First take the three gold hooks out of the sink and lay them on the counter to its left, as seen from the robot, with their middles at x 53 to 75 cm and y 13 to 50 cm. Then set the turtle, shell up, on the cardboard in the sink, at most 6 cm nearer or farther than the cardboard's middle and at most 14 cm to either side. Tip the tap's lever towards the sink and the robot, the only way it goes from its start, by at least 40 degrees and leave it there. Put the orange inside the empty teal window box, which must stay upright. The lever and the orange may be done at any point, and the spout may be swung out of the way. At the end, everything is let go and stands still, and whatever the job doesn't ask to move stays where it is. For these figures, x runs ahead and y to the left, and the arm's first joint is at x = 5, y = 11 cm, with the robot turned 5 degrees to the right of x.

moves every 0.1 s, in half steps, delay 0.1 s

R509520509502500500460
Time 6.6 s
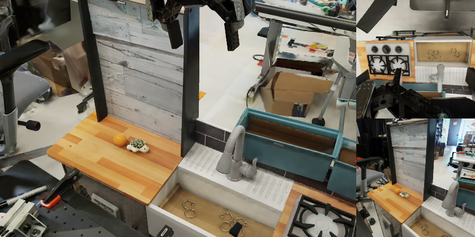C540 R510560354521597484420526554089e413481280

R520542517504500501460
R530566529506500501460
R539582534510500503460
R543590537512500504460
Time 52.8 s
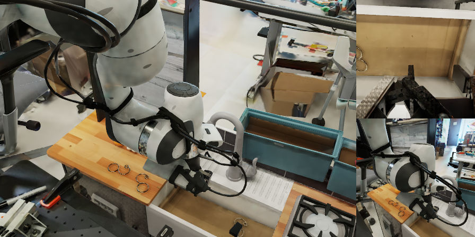C540 R508690394504600501412503548058e466531344

R577526471495504503500
R566524478
R568526476498504502500
R571530474498504502500
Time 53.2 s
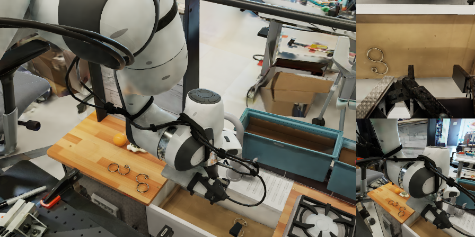C540 R519692389504600500414503551058e471534341

R577532473498504502500
R564530479
R566536478498504502500
R562542481
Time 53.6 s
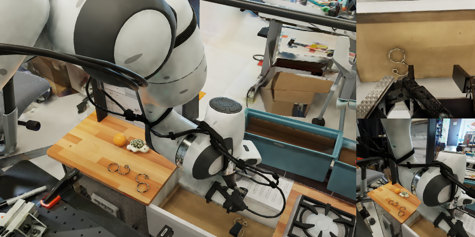C540 R530694384504600499416504555058e476539338

R559544483498502502500
R553542486498502502500
R538536492
R524536500
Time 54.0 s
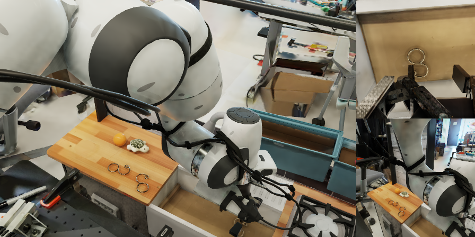C540 R539698380504600498418505557058e479544336

R514538504
R507538505
R503536505
R503534505
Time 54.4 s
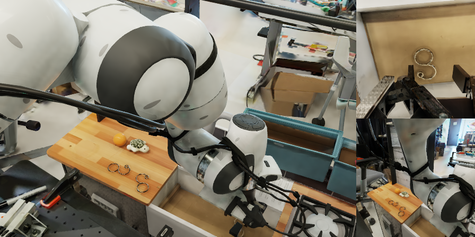C540 R541702379504600498419505558058e481548336

R506530503
R506530503
R506528503
R502522502
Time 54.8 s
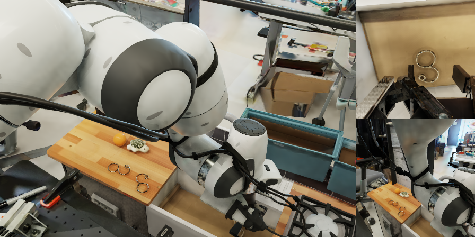C540 R542705379504600498419505558058e481552336

R499518504
R499512504
R497510506
R497508504
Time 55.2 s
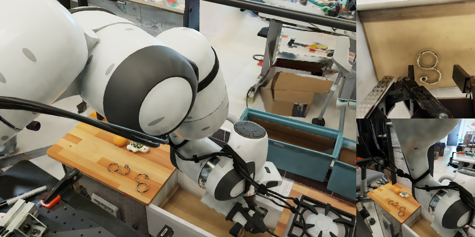C540 R542707379504600498419505558058e482553336

R495508503
R497508504
R497506504
R497504504
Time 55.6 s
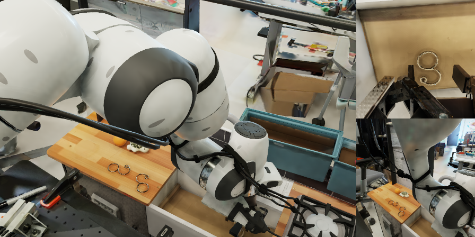C540 R542708379504600497418505557058e482554336

R497502504
R497500504
R497498504
hold
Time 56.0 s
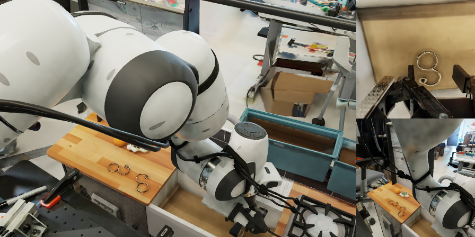C540 R542708379504600497417505556058e482555336

hold
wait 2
R500516500502504498500
R502530502505506497500
R506540503507508495500
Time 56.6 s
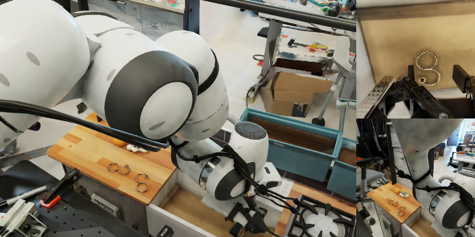C540 R542709380503600498418504557058e482555336

R509542505507506491500
R511538508509506491500
R511532508507506493500
R511528508505506493500
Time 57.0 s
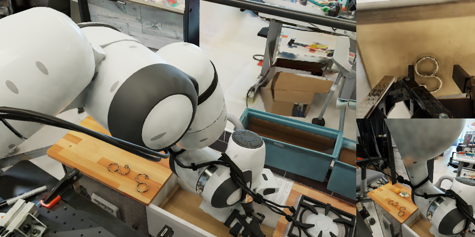C540 R542714379504600499419504558058e482559336

R513524508505504495500
R511520508505504495500
R511516508505504495500
R509514505505504495500
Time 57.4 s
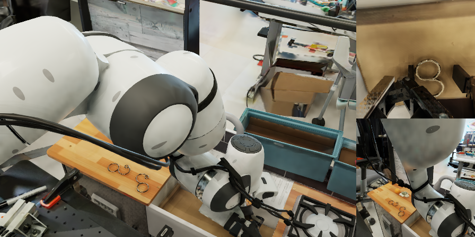C540 R542716380505600500419504558058e482562336

R507514505505504495500
R506514503505504495500
R506514503505504497500
R504512503503504496500
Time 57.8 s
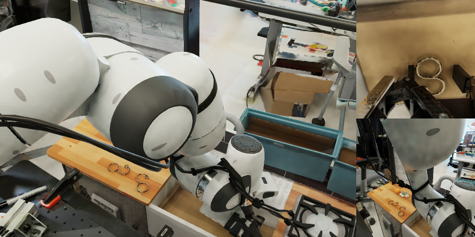C540 R543716380505600500419504559058e482563336

R504512501503504496492
R504512501503504496492
R502512500503504496460
R496512497502504498460
R495512495500502500460
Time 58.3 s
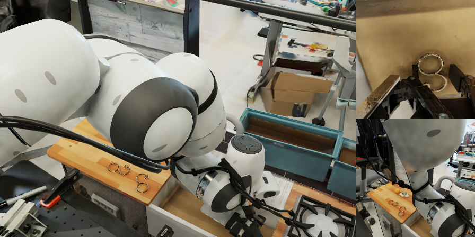C540 R544716381507600502420505560044e482563336

R489514494500500502462
R487514494498500502466
R487514494498500502466
R487514494498500502466
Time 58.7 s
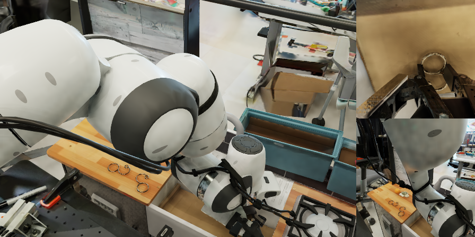C540 R545716381507600502420505560034e482563336

R487514494
R487514494
R487514494
R487514494
R487514494
R487514494
R487514494
R487514494
R482490487
R479464481
R461422478500506500490
R445378475502512500490
R417352498502520498490
R427366501500516500490
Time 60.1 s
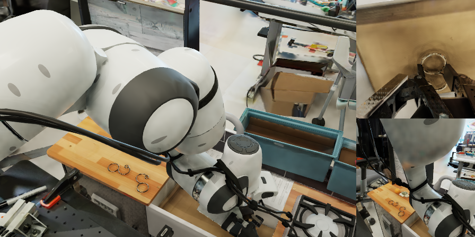C540 R542712380508600503422504563034e482558336

R405364516500520500490
R402388521500520498490
R401406525501520496490
R405418528501520496490
